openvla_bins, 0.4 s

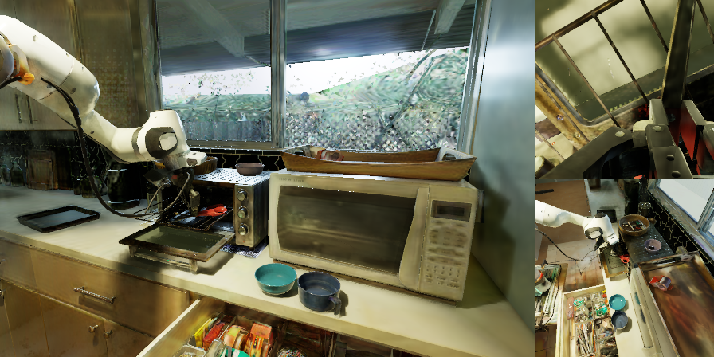R -255 115 900, 16 92 35, -63 -18 75, 16. Camera 433, 0 -98 -18

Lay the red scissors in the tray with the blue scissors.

121 105 106 128 128 128 0
